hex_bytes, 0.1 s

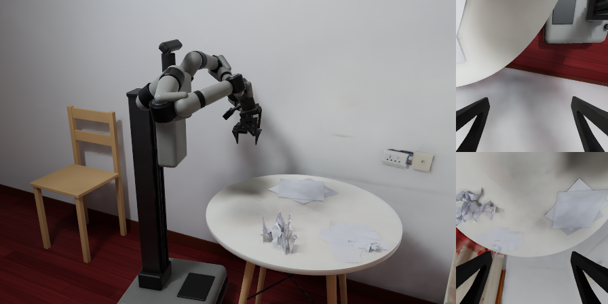R 111 476 1566, 31 95 -2, 22 -4 98, 89. L 92 641 1898, 0 100 -1, -97 0 23, 89. Base. Camera 828, 0 34 94, 100 0 0

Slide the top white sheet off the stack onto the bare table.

80080080080080080002C80080080080080080002183C7F4803
